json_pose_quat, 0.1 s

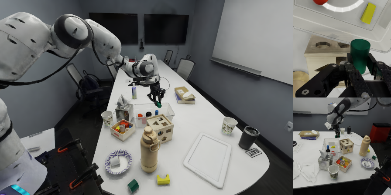R 737 6 216, 3 -24 -97, 95 -30 10, 30. Camera 158 -478 657, 61 64 -46, 72 -69 0
{"arm": {"position": [0.737, 0.006, 0.216], "rotation": [0.107, 0.805, 0.580, -0.060], "gripper": 0.030}}

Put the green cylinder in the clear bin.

{"arm": {"position": [0.791, 0.031, 0.145], "rotation": [0.088, 0.859, 0.505, -0.004], "gripper": 0.000}}
